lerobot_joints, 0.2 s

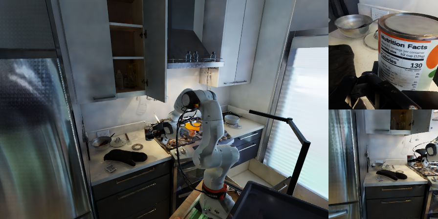R joints -34 20 18 -125 139 141 18, 679 -128 190, 93 18 -33, 18 -98 -1, 76. Camera -274 707 870, 64 -70 -33, -74 -68 0
{"j1.pos": -34.2, "j2.pos": 20.2, "j3.pos": 17.8, "j4.pos": -125.0, "j5.pos": 139.0, "j6.pos": 141.1, "j7.pos": 17.6, "grip.pos": 86}

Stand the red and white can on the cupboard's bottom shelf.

{"j1.pos": -31.4, "j2.pos": 5.4, "j3.pos": 21.2, "j4.pos": -127.0, "j5.pos": 139.3, "j6.pos": 154.0, "j7.pos": 28.3, "grip.pos": 40}
